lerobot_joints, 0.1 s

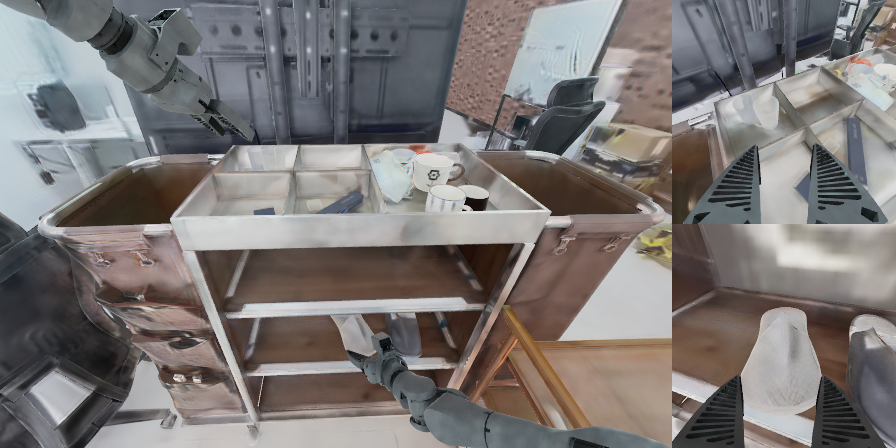R joints -33 -28 -68 -64 51 4 -18, 559 -79 -103, 74 26 -62, 33 -94 -1, 100. L joints -49 66 62 -95 -123 79 30, 643 232 579, 64 -30 -70, -42 -91 0, 70. Base. Camera 51 19 745, 83 -1 -56, -1 -100 0
{"right_j1.pos": -32.5, "right_j2.pos": -28.3, "right_j3.pos": -68.0, "right_j4.pos": -63.6, "right_j5.pos": 50.9, "right_j6.pos": 4.2, "right_j7.pos": -17.6, "right_grip.pos": 83, "left_j1.pos": -49.1, "left_j2.pos": 66.0, "left_j3.pos": 62.4, "left_j4.pos": -94.6, "left_j5.pos": -123.3, "left_j6.pos": 78.8, "left_j7.pos": 30.0, "left_grip.pos": 58, "forward.pos": 0.0, "left.pos": 0.0, "turn_left.pos": 0.0}

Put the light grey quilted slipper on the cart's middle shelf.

{"right_j1.pos": -31.6, "right_j2.pos": -22.9, "right_j3.pos": -67.9, "right_j4.pos": -53.4, "right_j5.pos": 50.1, "right_j6.pos": 7.7, "right_j7.pos": -14.1, "right_grip.pos": 51, "left_j1.pos": -49.1, "left_j2.pos": 66.0, "left_j3.pos": 62.4, "left_j4.pos": -94.6, "left_j5.pos": -123.3, "left_j6.pos": 78.8, "left_j7.pos": 30.0, "left_grip.pos": 59, "forward.pos": -0.2, "left.pos": -0.1, "turn_left.pos": 0.0}
